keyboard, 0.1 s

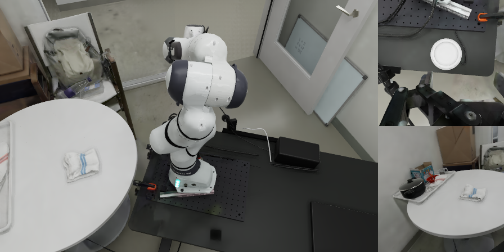R 10 962 870, -5 94 -33, -99 0 15, 89. Camera 1254, 0 80 59, 100 -1 0

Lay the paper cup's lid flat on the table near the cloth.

> d1 f10 s5 i1
